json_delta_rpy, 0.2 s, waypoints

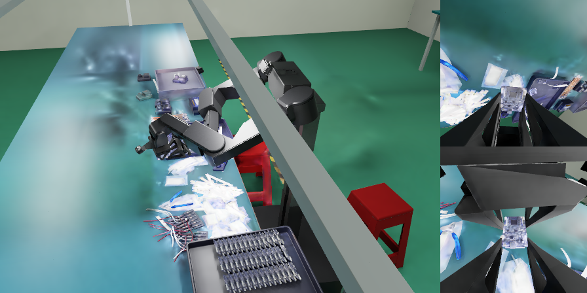R 533 47 149, 87 13 -47, 30 -90 31, 40. L 568 62 157, 4 -31 -95, 40 -86 30, 42. Camera 436 1321 1048, -9 -82 -56, -99 11 0

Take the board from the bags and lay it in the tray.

{"right": {"grip": 0.31}, "left": {"grip": 0.58}}
